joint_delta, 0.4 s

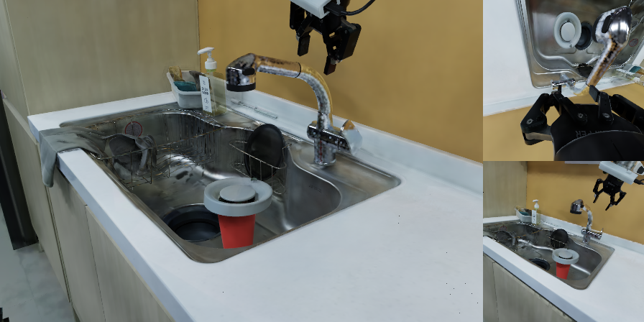R joints -4 30 -4 -74 25 114 -15, 761 -5 526, 23 33 -91, -2 94 34, 68. Camera 183 -538 663, 56 73 -40, 79 -61 0

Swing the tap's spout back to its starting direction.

R485454522448588425577507
